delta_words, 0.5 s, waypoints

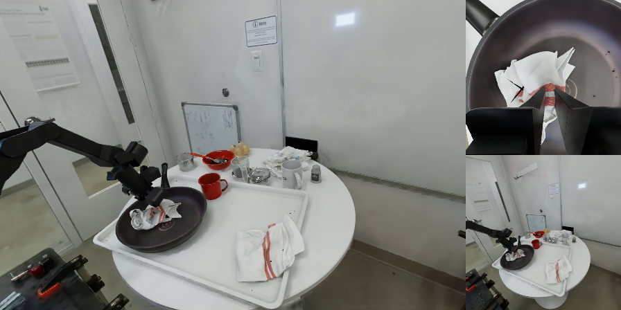R -344 469 661, 22 93 28, 81 -2 -58, 7. Camera 554, -6 43 90, 99 14 0

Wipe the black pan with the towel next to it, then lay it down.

R right 4 down 8 near 10 tipnear 2 ccw 1 tipleft 2 close 7
